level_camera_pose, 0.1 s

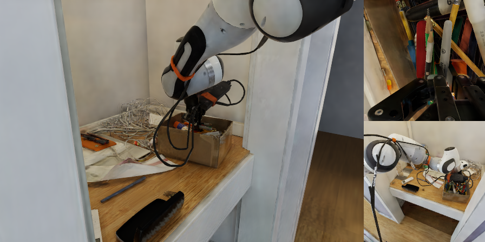R 60 325 881, 14 93 35, -64 35 -68, 11. Camera 413, 0 33 94, 100 0 0
R515581470514593535436535432011

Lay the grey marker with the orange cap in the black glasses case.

R513573464512594533437533429000
